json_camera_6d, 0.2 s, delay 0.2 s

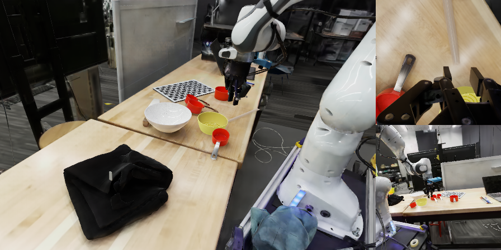R 188 -101 900, -8 85 52, 46 50 -73, 32. Camera 469, 8 -85 -53
{"arm": {"position": [0.188, -0.101, 0.900], "rotation": [0.883, -0.184, 0.433, 0.463, 0.495, -0.735], "gripper": 0.032}}

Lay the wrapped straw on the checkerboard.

{"arm": {"position": [0.209, -0.086, 0.929], "rotation": [0.789, -0.273, 0.550, 0.609, 0.461, -0.645], "gripper": 0.032}}
